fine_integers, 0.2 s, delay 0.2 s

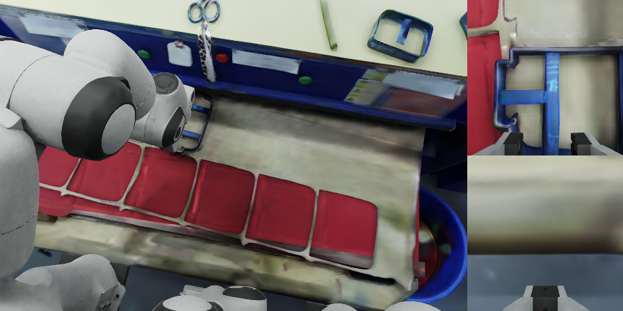R 1 0 -35, 3 1 -100, 0 -100 -1, 0. L 491 209 82, -1 1 -100, 100 -9 -1, 38. Camera 157 -25 1015, 28 5 -96, 18 -98 0
137,23,-3526,-31357,15,-534,0,49099,20901,8209,-23045,-21133,49,3811

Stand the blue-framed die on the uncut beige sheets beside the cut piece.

137,23,-3526,-31372,21,-528,0,49716,20974,3686,-23164,-21156,-32,3808
